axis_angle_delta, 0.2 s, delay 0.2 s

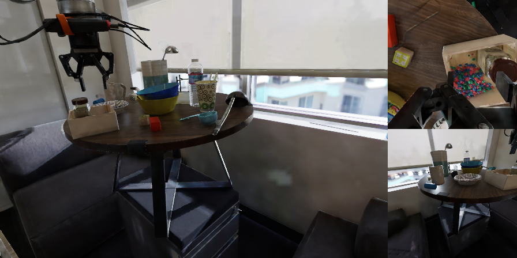R 389 -9 142, 1 2 -100, -79 62 1, 58. Camera 55 -615 228, 75 56 -35, 58 -81 -6

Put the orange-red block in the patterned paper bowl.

position: 7.9 -10.6 -3.0; rotation: -0.64 0.61 -0.47 2.0; gripper: 5.8
